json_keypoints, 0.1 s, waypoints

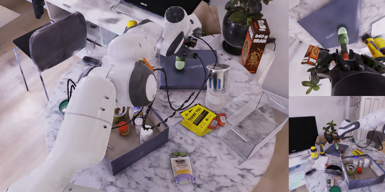R 916 -22 180, 56 -2 -83, 3 100 0, 51. Camera -121 -228 1039, 60 23 -76, 36 -93 0
{"arm": {"points": [849.0, -20.3, 280.1, 915.0, -57.8, 180.6, 916.9, 13.0, 180.4]}}

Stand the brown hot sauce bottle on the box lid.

{"arm": {"points": [849.9, -19.4, 287.2, 916.1, -55.9, 187.5, 917.7, 14.4, 187.7]}}
